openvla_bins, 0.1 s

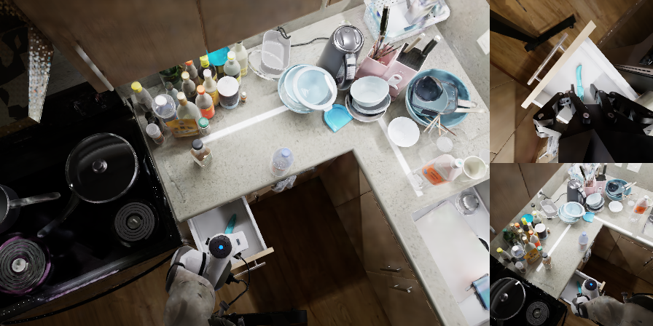R -82 339 1419, -3 26 97, -91 -40 8, 42. Camera 1464, 1 -23 -97

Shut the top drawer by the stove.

134 132 125 125 120 139 122
